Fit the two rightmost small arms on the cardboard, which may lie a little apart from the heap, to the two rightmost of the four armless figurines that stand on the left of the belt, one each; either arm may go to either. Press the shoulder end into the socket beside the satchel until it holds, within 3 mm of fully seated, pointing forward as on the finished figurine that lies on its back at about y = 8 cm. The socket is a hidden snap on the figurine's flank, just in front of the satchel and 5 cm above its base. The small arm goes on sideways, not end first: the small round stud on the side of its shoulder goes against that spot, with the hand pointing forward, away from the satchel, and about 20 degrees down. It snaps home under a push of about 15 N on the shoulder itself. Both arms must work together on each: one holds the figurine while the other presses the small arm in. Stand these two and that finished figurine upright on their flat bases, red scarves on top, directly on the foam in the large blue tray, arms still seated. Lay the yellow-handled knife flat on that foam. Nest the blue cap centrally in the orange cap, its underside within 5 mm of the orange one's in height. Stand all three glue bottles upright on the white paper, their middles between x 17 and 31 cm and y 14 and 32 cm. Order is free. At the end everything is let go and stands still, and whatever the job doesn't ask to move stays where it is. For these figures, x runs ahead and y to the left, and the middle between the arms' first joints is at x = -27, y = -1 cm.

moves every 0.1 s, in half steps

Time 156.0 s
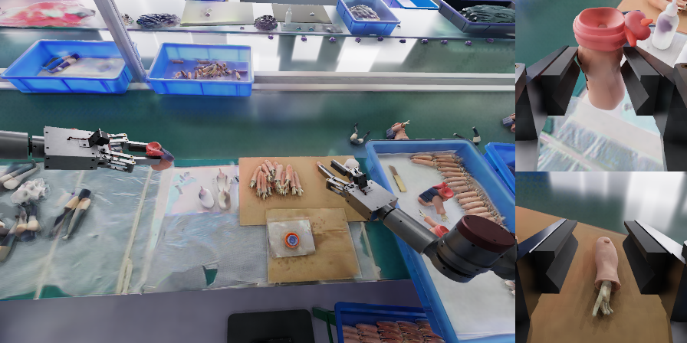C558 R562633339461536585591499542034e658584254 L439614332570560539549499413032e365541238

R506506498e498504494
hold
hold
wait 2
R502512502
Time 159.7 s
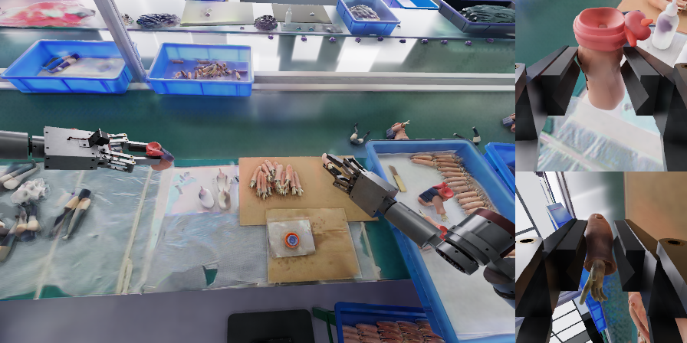C558 R563630342462537585478585453019e647600227 L439614332570560539549499413032e365541238

R498504496462538584490
R498504496462538586490
R498504496462538586490e429510434
R498504496462536584490e421506436
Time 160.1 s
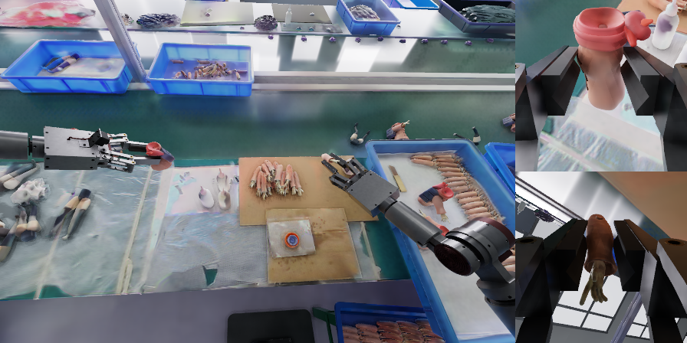C558 R562629342462536585422537449019e636603216 L439614332570560539549499413032e365541238

R498504494460538588490
R498514496474522549490
R498526498492504510490
R500526500496500500490e474496493
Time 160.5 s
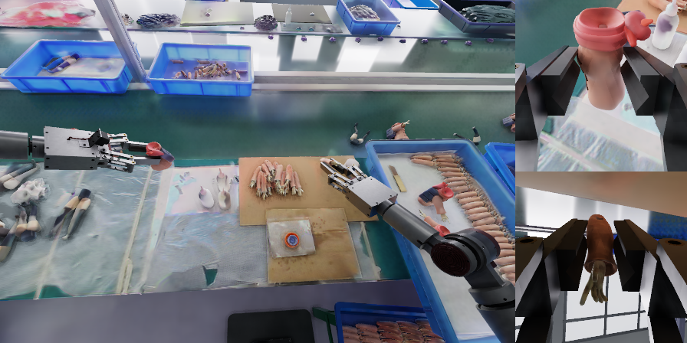C558 R562633342462538584410505457019e628602211 L439614332570560539549499413032e365541238

R500524500496500498490e467496488
R496520500494502504490
R498520500
R500516502498500498490
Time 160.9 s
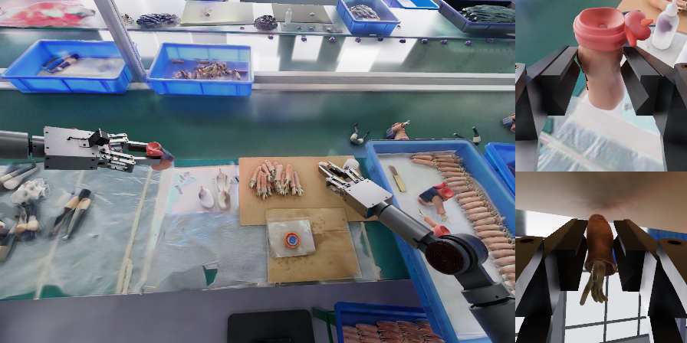C558 R562638341462541583410503457019e625602210 L439614332570560539549499413032e365541238

R502510500e476496493
R502504500500500500520e480496491
R498502498498502504520
R500500500500502500516
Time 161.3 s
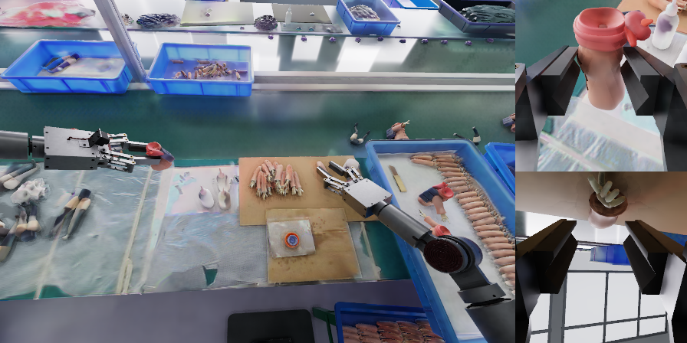C558 R562638342462541583410504457036e622601209 L439614332570560539549499413032e365541238

hold
hold
hold
hold
R500496498486500493500
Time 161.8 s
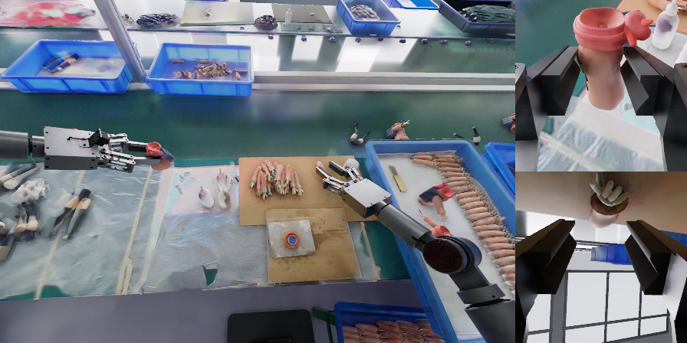C558 R562639341463544582410504457037e620601210 L439614332570560539549499413032e365541238

R502490498473500489500
R498484498469500488500e430476545
R496484498469500486500e447474563
R502482502471500485500
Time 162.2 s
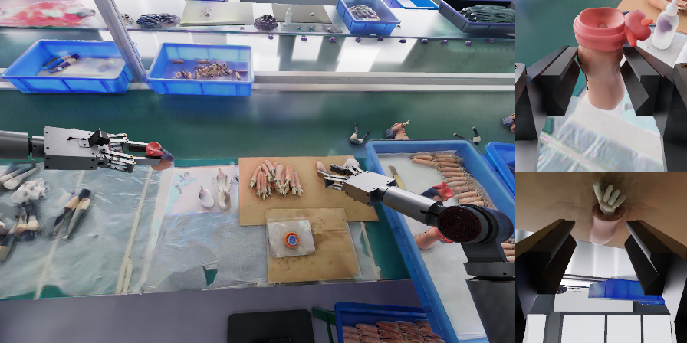C558 R563639339469566568410503456037e607596218 L439614332570560539549499413032e365541238

R500480502471500487500
R498480500469500488500
R498480502469500488500e477456593
R498480502471500487500e485452593
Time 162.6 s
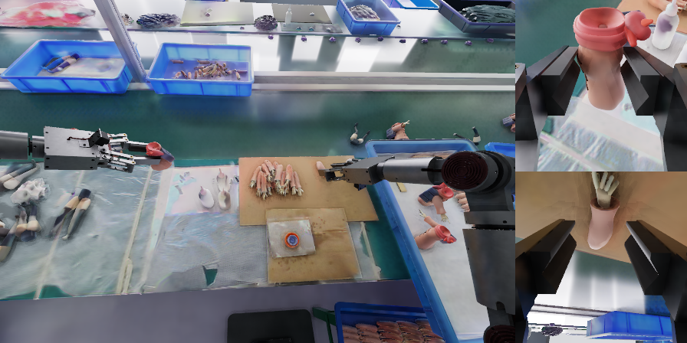C558 R563637338476583550410501456037e598586236 L439614332570560539549499413032e365541238

R504480506473500485500
R502482504471500487500
R502482504471500487500
R502480504471500485500
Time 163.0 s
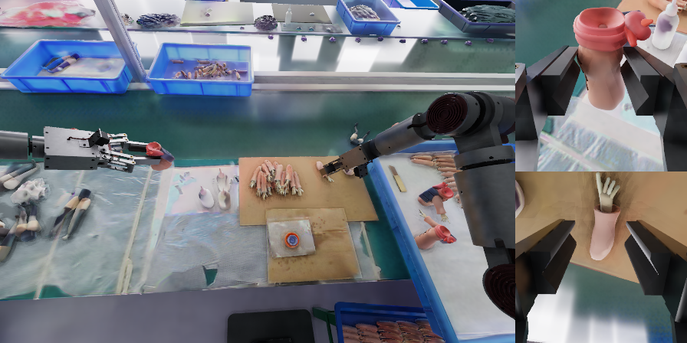C558 R564636337486595529410500456037e595572253 L439614332570560539549499413032e365541238

R502480504471498485500
R500482508491456484500
R500484510507414482500
R504498502509406480500
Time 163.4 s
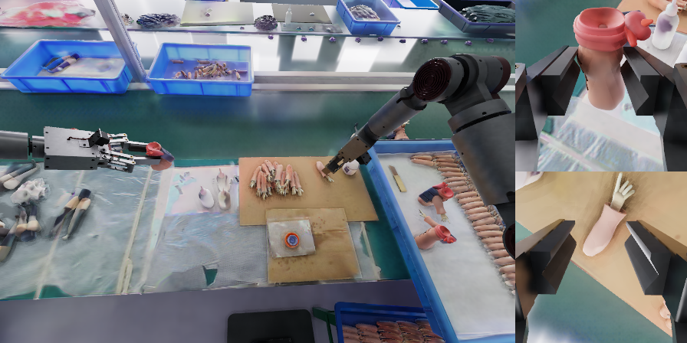C558 R564633338491598520438510422037e597561264 L439614332570560539549499413032e365541238

R504500502509406480500
R504500502509406482500
R502500502507406482500e539502522
R504502502509406480500e539498524
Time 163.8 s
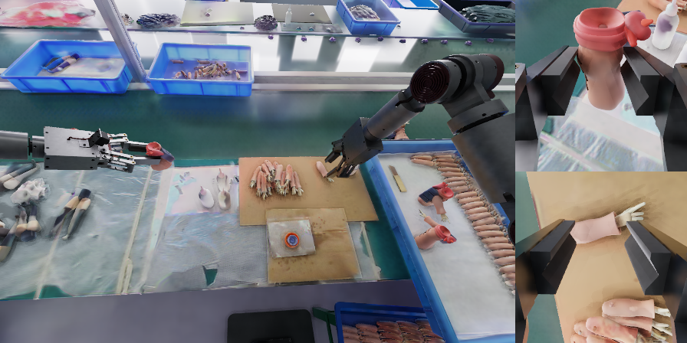C558 R564634337491598519511520403037e603562267 L439614332570560539549499413032e365541238

R508498506511406481500
R504500502509408480500
R502498502507406480500
R502498502507406482500
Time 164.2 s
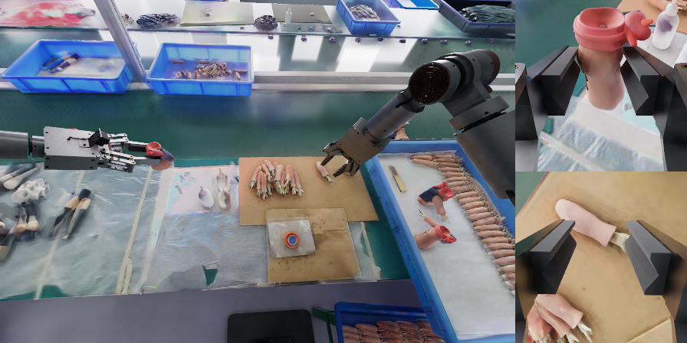C558 R565634337492598519578518440037e608561270 L439614332570560539549499413032e365541238

R502498504509408482500
R502500502509406482500
R502498502509406482500
R502498504509408482500
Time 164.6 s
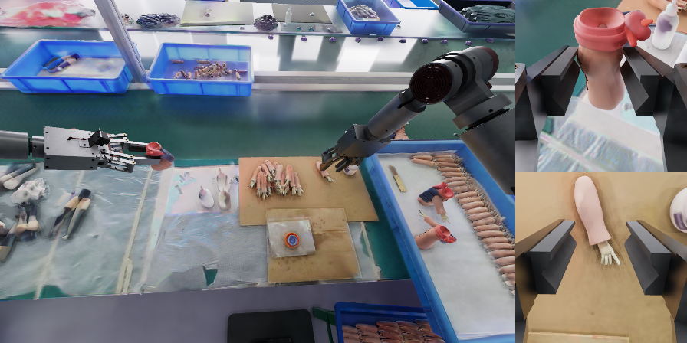C558 R565634337491598519599507511037e612560272 L439614332570560539549499413032e365541238

R502500502509406480500
R502498502506450490500
R502498502502494498500
hold
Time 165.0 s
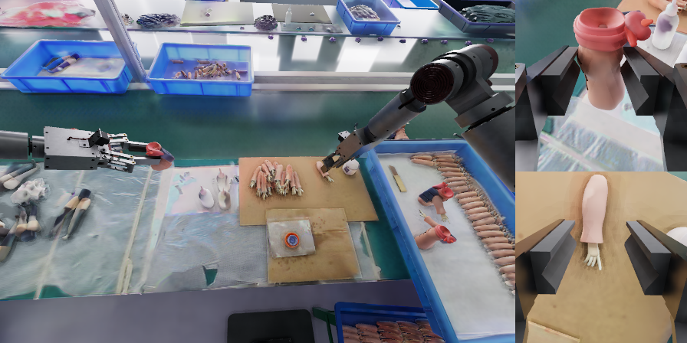C558 R565634338492598520591499541037e614559273 L439614332570560539549499413032e365541238

hold
hold
R494510502500502502500
R488520503500506502500
R486524503498508500500
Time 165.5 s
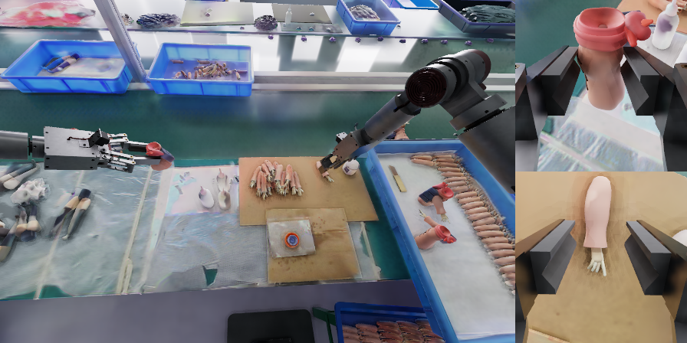C558 R564637338492598520592500539037e613558273 L439614332570560539549499413032e365541238

R488518503
R492516504
R496522502
R498516500
